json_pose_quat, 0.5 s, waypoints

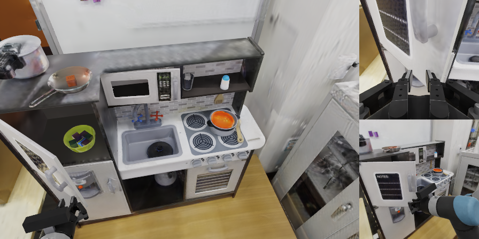R 521 245 146, 88 4 -47, 5 -100 0, 24. Camera 160 -1 815, 67 -17 -72, -24 -97 1
{"arm": {"position": [0.521, 0.245, 0.146], "rotation": [0.012, -0.857, -0.021, -0.514], "gripper": 0.024}}

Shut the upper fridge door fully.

{"arm": {"position": [0.624, 0.183, 0.147], "rotation": [-0.012, -0.858, 0.019, -0.514]}}
